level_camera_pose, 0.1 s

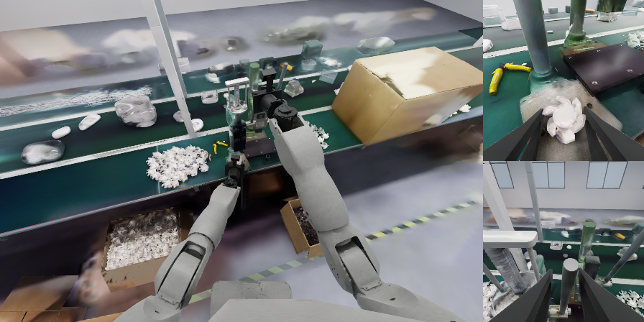R 59 414 598, -33 18 93, 94 -1 34, 33. L -25 848 573, 14 34 93, 99 1 -15, 50. Base. Camera 895, 0 83 57, 100 0 0
R515603400467518593594499534033 L494712393514534593599501485050 B500500500

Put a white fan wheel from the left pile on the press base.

R515604401467518593594499534033 L494712395514534593599501485046
